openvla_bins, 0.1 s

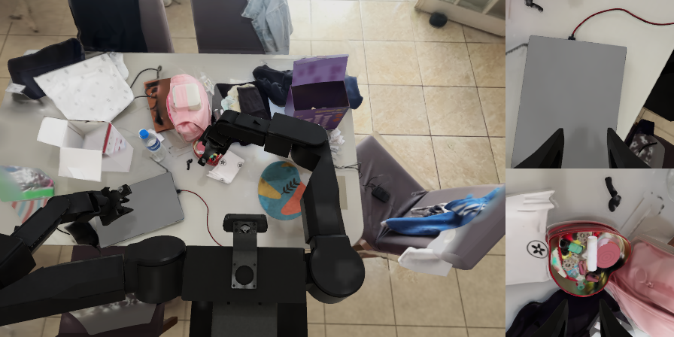R -150 -85 1119, -27 16 95, -83 -54 -15, 26. L -410 122 974, 38 10 92, 48 83 -29, 33. Camera 1172, 0 -32 -95

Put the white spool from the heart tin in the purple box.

125 128 135 129 127 127 66 128 128 128 128 128 128 87
